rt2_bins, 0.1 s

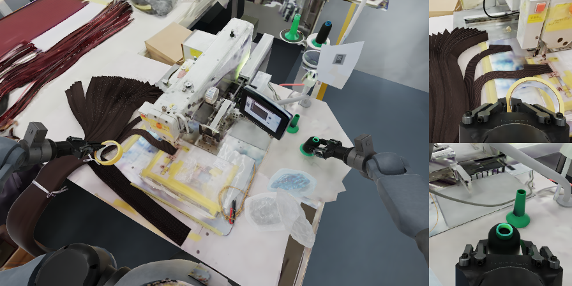R 722 -148 78, 40 65 -64, 85 -53 0, 52. L 282 568 151, 66 -16 -73, -23 -97 0, 9. Camera 130 1 862, 44 24 -87, 47 -88 0

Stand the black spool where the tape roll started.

0 121 124 136 128 128 128 227 127 136 127 127 128 135 255
